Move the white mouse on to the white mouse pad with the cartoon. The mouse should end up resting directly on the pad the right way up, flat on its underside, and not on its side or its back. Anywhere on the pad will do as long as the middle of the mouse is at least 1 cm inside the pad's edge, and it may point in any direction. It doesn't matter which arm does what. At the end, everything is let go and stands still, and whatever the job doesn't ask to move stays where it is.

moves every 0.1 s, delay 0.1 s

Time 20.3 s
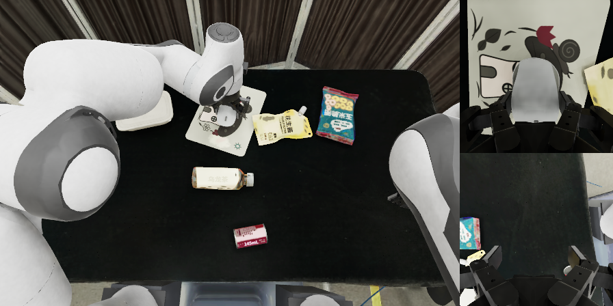C569 R583640285500600498472498404085e553555172 L499702358501600497597499477058e443576276

L504501508503503501490
L503498507504503502490
L502498507503503502490
L503499506503502502490
L503500506503502501490
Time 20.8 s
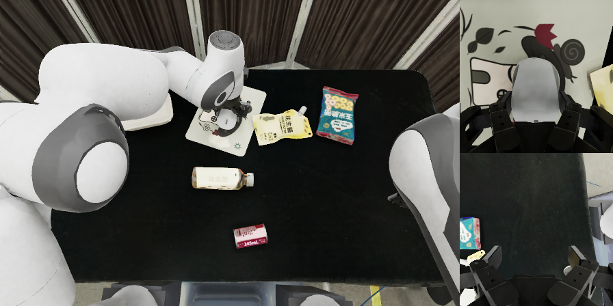C569 R583640285500600498472498404085e553555172 L499708359501600497597499476058e444579278

L503501507503502501490
L503501507503502501490
L503501507503502501490
L503497507503502501490
L503496507504502501490
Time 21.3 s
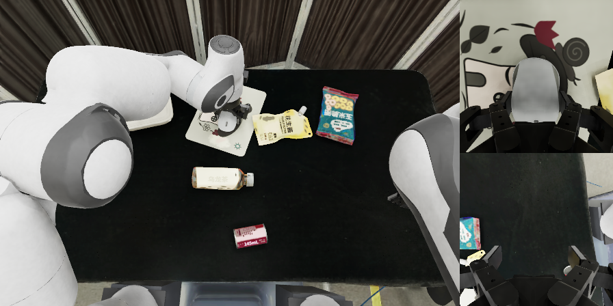C569 R583640285500600498472498404085e553555172 L499711359501600497597499475058e445581280

L503496507504502501490
L503496507503502501490
L503496507503501501490
L503496507503501501490
L503496507503501501490
L503496506503501501490
L503496506503501501490
L503496506
L502495504
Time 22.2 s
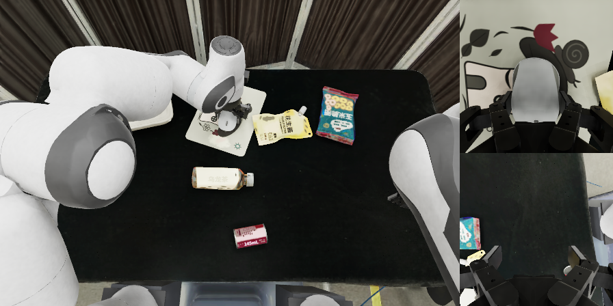C569 R583640285500600498472498404085e553555172 L499711359500600499597500474058e445581280

L501495502
L500496501
L499496500
L498497499
L498498498
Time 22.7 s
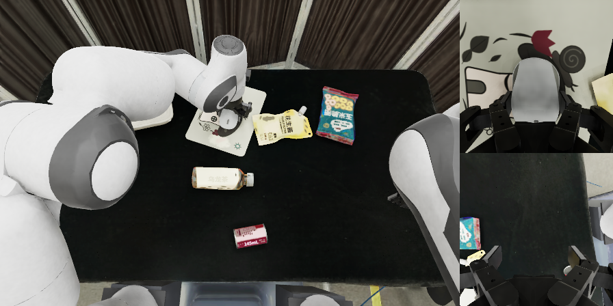C569 R583640285500600498472498404085e553555172 L500710361500600501597500474058e446581280

L498498498
L499498498
L496497494
L493496491
L493496491499500500527
L493496491499500500527
L494496492500500500527
L495497492499500500519
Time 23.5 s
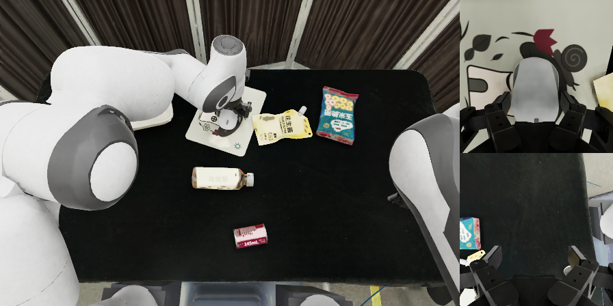C569 R583640285500600498472498404085e553555172 L500710361500600501597501474071e446581279

L496498492499500500509
L496499493
L498499495
L500499497
L502499499
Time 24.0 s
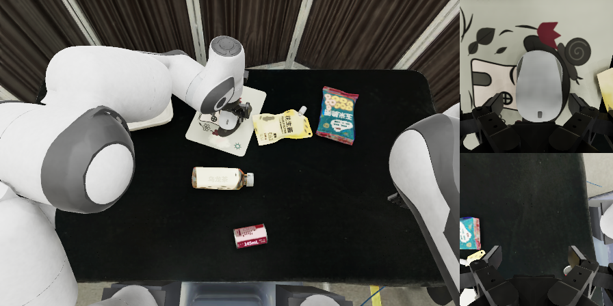C569 R583640285500600498472498404085e553555172 L498710359499600500597501474085e445579278

L503500500
L503500500
L503501500
L503487501
L502474501
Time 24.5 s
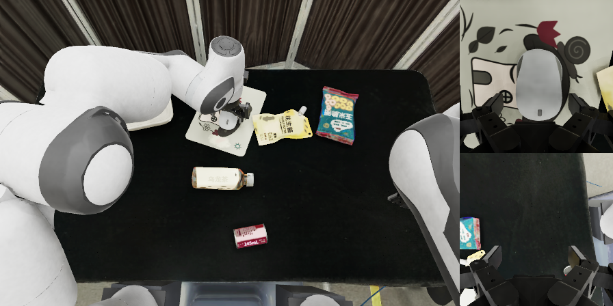C569 R583640285500600498472498404085e553555172 L498709358499600500597501474085e445578277

L500452499
L497434496
L494432492
L493437489499503502500
L493460488498503502500
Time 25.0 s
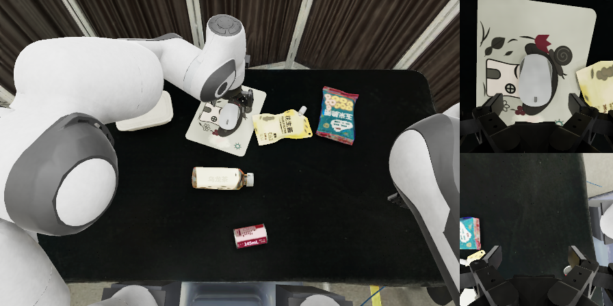C569 R583640285500600498472498404085e553555172 L500692360501600502597499476085e444572272

L494480489498503501500
L495496491497503501500
L496503493497502500500
L497504496497502500500
L498502497497502500500
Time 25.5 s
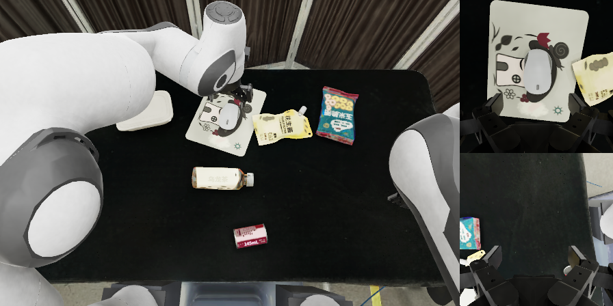C569 R583640285500600498472498404085e553555172 L498684358500600502597501476085e443566266

L499500499498502500500
hold
hold
L501499502
L501499502
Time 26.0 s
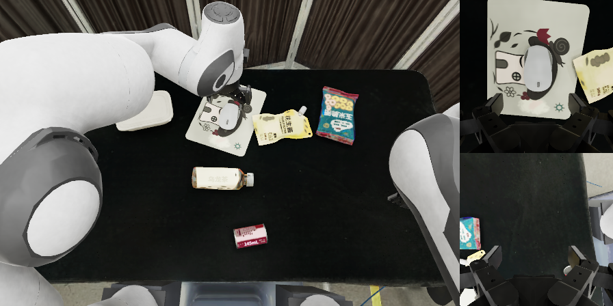C569 R583640285500600498472498404085e553555172 L498685357500600500597500474085e443566266

L502499502
L502499502
L502500502
hold
hold
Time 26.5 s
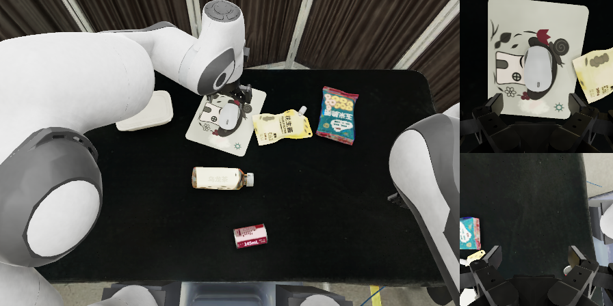C569 R583640285500600498472498404085e553555172 L498684357500600500597500474085e443567266

L501502500
L501502500
L501502500
hold
hold
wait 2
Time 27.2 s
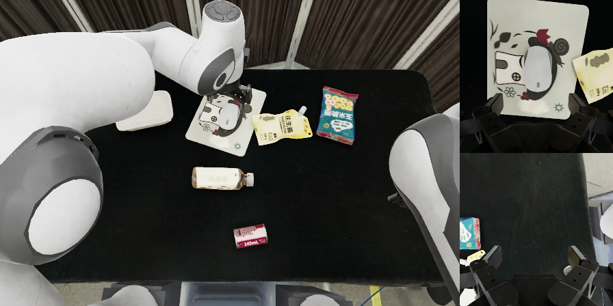C569 R583640285500600498472498404085e553555172 L498684357500600500597500474085e443567266

hold
hold
hold
hold
hold
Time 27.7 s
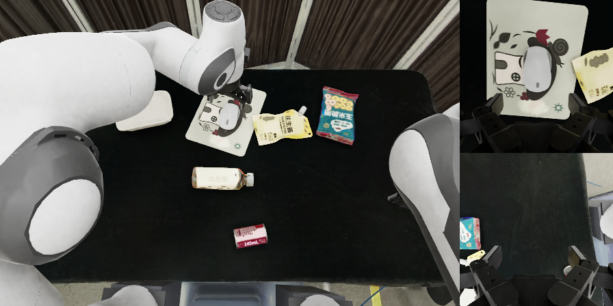C569 R583640285500600498472498404085e553555172 L498684357500600500597500474085e443567266

hold
hold
hold
hold
hold
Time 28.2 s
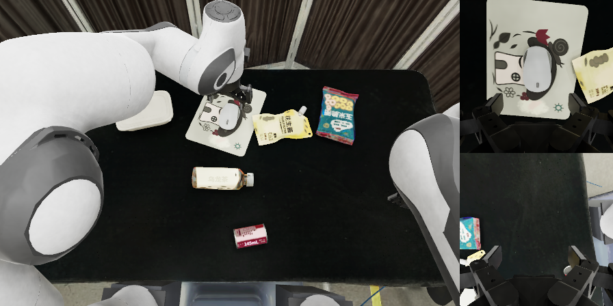C569 R583640285500600498472498404085e553555172 L498684357500600500597500474085e443567266

done
